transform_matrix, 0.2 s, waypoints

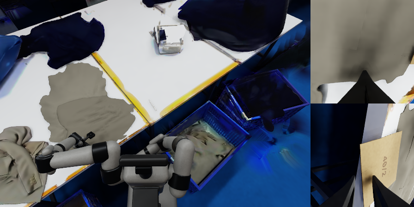R 198 292 1, 48 60 -64, 40 50 77, 23. L 238 456 22, 1 -1 -100, -59 -81 0, 0. Camera -172 -41 1220, 55 -1 -83, -3 -100 -1
right matrix: -0.779 0.402 0.482 0.198 0.627 0.500 0.597 0.292 -0.001 0.767 -0.641 0.001; gripper: 0.023
left matrix: 0.811 -0.585 0.007 0.238 -0.585 -0.811 -0.009 0.456 0.011 0.003 -1.000 0.022; gripper: 0.000

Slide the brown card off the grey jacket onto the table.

right matrix: -0.773 0.413 0.482 0.202 0.635 0.500 0.589 0.294 0.002 0.761 -0.649 0.007; gripper: 0.000
left matrix: 0.809 -0.588 -0.003 0.234 -0.588 -0.809 -0.009 0.456 0.003 0.009 -1.000 0.018
